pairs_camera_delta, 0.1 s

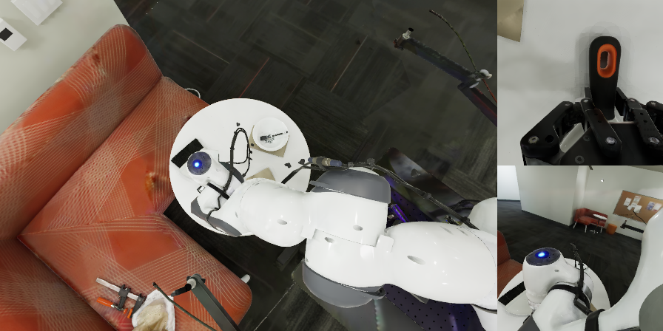R -136 74 986, 0 24 97, -73 67 -16, 35. Camera 998, 0 -23 -97

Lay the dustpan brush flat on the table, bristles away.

position x=+0 y=+0 z=-1 rotation rx=+0.1 ry=+0.0 rz=+0.0 grip=+21
